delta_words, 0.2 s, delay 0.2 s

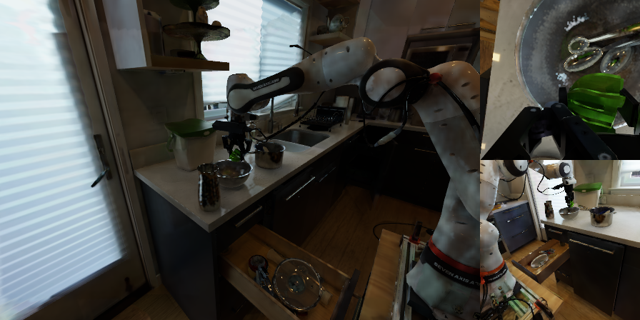R -13 321 814, -1 100 3, -88 -2 47, 55. Camera 443, 0 38 93, 100 -1 0

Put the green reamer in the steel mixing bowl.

R left 20 down 56 away 5 tipnear 2 cw 4 close 40
